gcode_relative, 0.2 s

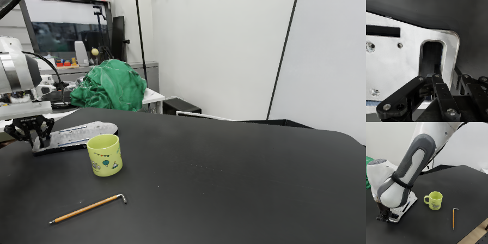R 507 373 15, 1 5 -100, -71 70 3, 22. Camera 72 -242 374, 88 18 -43, 21 -98 2

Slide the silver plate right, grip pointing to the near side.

G91 G1 X-10.3 Y-23.6 Z0.3 A0.0 B0.1 C8.0 S0.4
